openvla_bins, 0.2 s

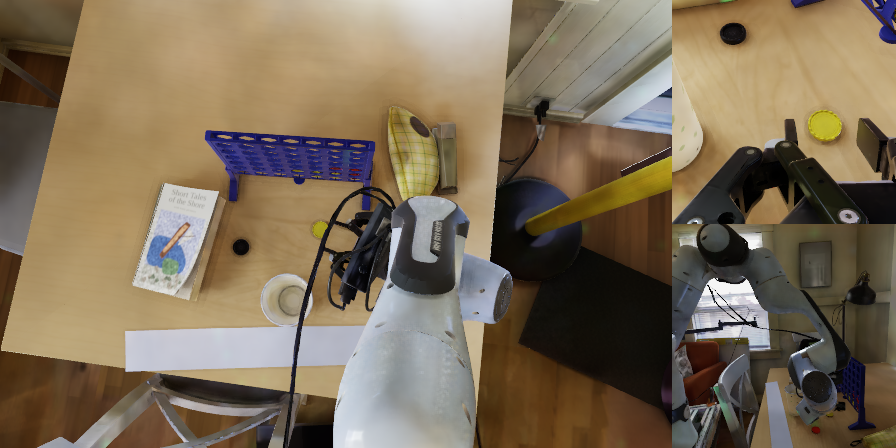R -3 26 918, -67 -22 71, 43 -89 14, 49. Camera 968, 0 -16 -99

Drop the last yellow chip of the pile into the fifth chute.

128 128 128 128 128 128 141
